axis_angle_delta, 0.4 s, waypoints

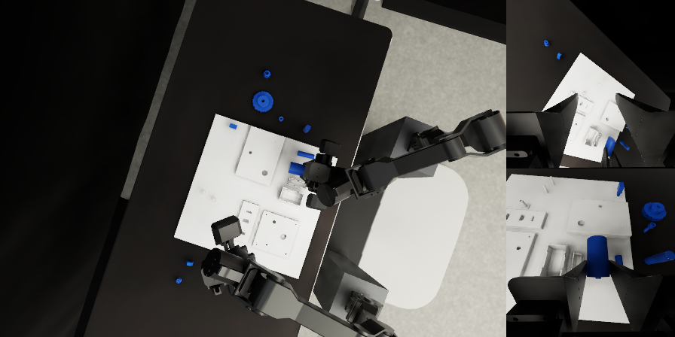R 294 -48 59, 62 7 -78, 14 -99 2, 29. L 428 202 215, 48 -8 -87, 53 -76 36, 57. Camera 414 40 1196, 2 -4 -100, -93 -38 0

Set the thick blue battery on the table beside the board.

right position: 7.2 10.6 4.8; rotation: 0.00 -0.70 0.71 24.2; gripper: 2.2
left position: 0.0 0.0 0.0; rotation: 0.69 -0.59 0.41 0.1; gripper: 5.7
